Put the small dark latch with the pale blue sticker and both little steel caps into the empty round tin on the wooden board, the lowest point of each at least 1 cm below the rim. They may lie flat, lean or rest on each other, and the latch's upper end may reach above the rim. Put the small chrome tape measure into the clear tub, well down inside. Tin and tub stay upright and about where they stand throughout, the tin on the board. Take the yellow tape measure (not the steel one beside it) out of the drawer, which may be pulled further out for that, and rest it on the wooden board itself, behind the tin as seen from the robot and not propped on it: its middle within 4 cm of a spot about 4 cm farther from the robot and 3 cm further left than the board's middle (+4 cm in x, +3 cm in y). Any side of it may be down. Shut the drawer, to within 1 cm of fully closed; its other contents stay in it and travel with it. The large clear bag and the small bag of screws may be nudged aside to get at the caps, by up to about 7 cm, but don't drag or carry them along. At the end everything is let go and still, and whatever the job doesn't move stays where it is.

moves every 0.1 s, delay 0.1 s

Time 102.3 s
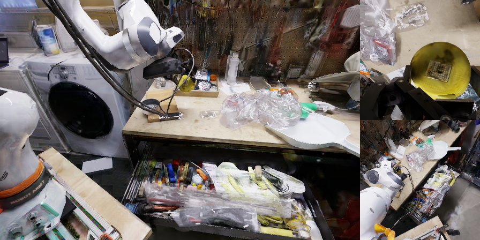C537 R503581425546583532414534537077e414470330

R416506561499478504490
R425510551498480504490
R435515543498481503490
R451529529498486502490
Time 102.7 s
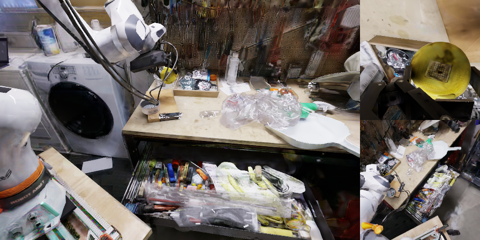C537 R484580442538584539408532521077e412470334

R463541520499491501490
R473550512499494500490
R478555506499495500490
R481548502500496501490
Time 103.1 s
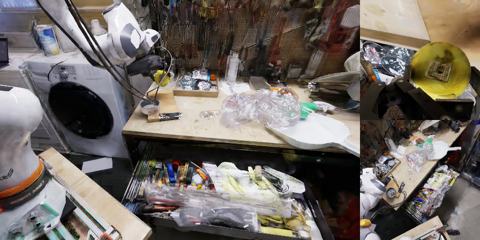C537 R479590447536584540407532516077e409472343

R483539500500496501490
R485528498501496501490
R485520497501496501490
R484516498501496501490
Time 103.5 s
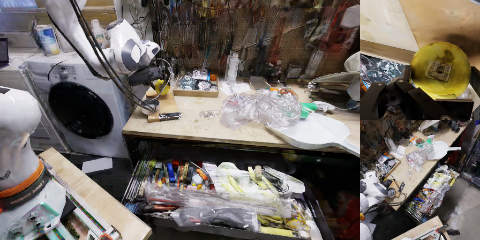C537 R478599447536585539407533515077e409475352

R484515498501496501490
R483512499502497501490
R483510499502497501490
R483507499501497501490
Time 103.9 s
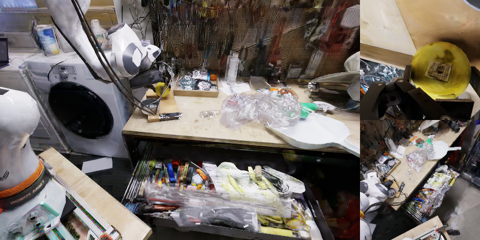C537 R479602447536585539407533515077e409476354

R482506498501497501490
R482505499501497501490
R482504499501497501490
R483505498501497501490
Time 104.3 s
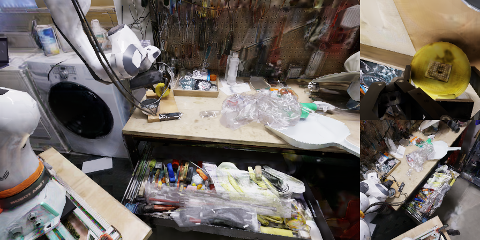C537 R478602448536584540407533514077e409477355

R487504497
R493502496
R496501496
R497501496
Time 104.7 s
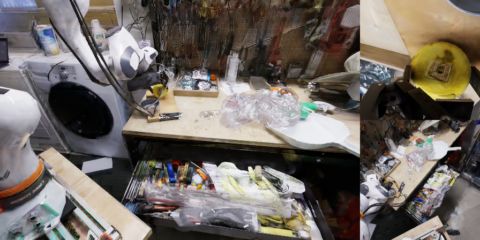C537 R475603448535584542406532513077e409477355

R497501496
R497501496
R497501496
R497501496
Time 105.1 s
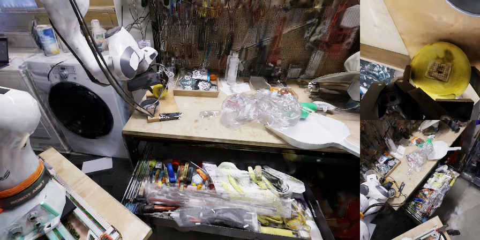C537 R475603447535584542406532513077e409476355

R498501497
R499501498
hold
hold
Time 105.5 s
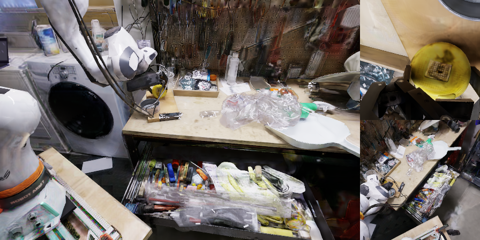C537 R474603447534584542406532513077e409476354

hold
hold
R500501500499500501514
R500501500499500501511
R500501500499500501511
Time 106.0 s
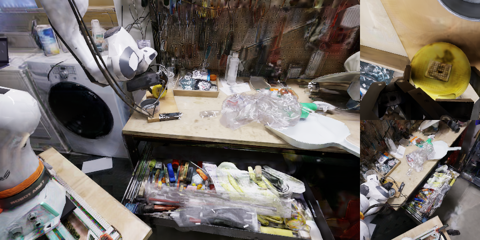C537 R474603446534585541406531513082e409476354

R501499501500500500505
R500482498
R497467493
R494455489
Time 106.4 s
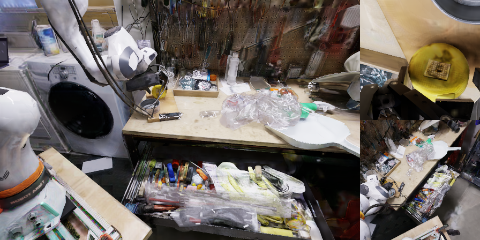C537 R475601446534585540406532513087e409475351

R489459486
R485459482
R489468482502501503500
R502474468504501504500
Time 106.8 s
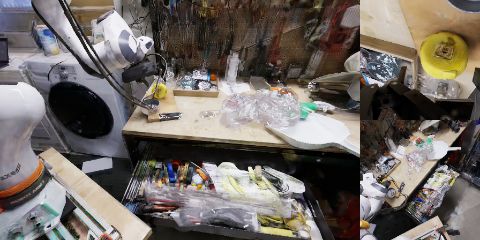C537 R472590442535585539406534511087e411471337

R514478456505500506500
R525488440506499508460
R532495429507498509460
R535499424508496509460
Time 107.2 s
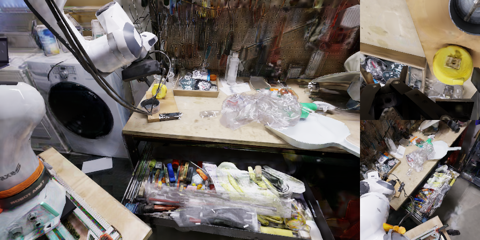C537 R481587427531586541405529513074e420471316

R535501424508495508460
R534502426508495508460e523544392
R533501428509495508460
R534501430509495508460
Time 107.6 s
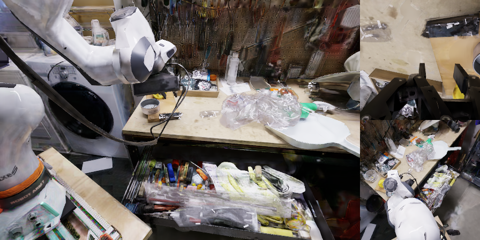C537 R494589402524587544403521512032e427480289

R536501431510496509468
R538501432510496509478
R542500432510497508488
R546503432510497508500
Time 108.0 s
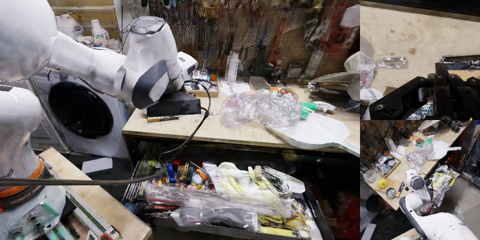C537 R504591379515586548401512509000e426496265

R548507431510498507500
R549515430509498507500e498553465
R549521429509499507500e502548474
R548529429508502506500
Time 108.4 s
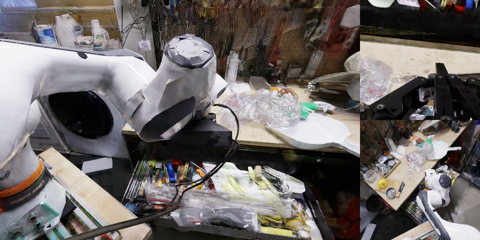C537 R515595358506583555400503506000e423511251

R548535429507505504500
R546543430507507503500
R544548430506508503500
R542554431506509503500
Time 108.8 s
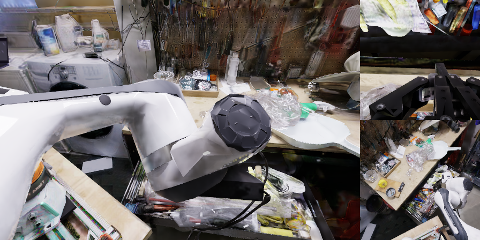C537 R526606338504580560400498509000e422522246

R542557432506509503500
R542560434506509503500
R543563434506509503500
R544564434506509503500
